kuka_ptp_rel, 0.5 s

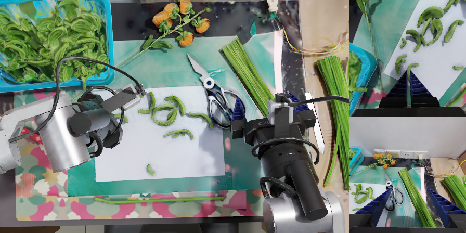R joints 24 -12 7 -135 -12 49 -92, 341 -217 99, 80 12 -59, 14 -99 -1, 103. L joints -43 50 -62 -114 47 70 76, 303 111 24, 15 -22 -96, -84 -55 -1, 8. Camera 252 -32 1020, 5 0 -100, 0 -100 0

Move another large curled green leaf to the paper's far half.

L: PTP_REL {A1 0.41, A2 -0.37, A3 -0.29, A4 1.02, A5 -0.45, A6 -0.81, A7 0.50}
L: GRIP(0.0)
